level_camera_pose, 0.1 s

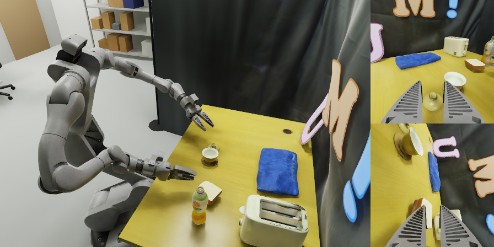R 33 853 805, 96 27 0, 27 -94 -21, 33. L 136 822 1167, 60 36 -72, -77 -1 -64, 54. Base. Camera 954, 0 56 83, 100 0 0
R508713451596527500527406479033 L534705542560536428423499436054 B500500500

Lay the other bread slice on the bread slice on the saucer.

done
